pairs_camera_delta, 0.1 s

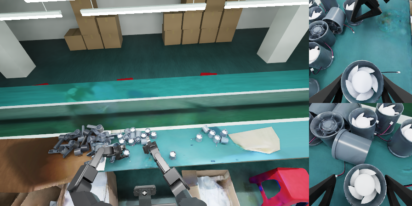R -55 381 1332, -31 1 95, 90 -33 29, 76. L -237 422 1260, 71 26 65, 28 75 -60, 53. Camera 1267, -3 -69 -72

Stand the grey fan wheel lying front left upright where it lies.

R: position x=+5 y=-1 z=+1 rotation rx=+0.3 ry=+0.4 rz=+0.1 grip=+1 | L: position x=-8 y=+14 z=+9 rotation rx=-2.4 ry=+2.9 rz=-8.4 grip=-13
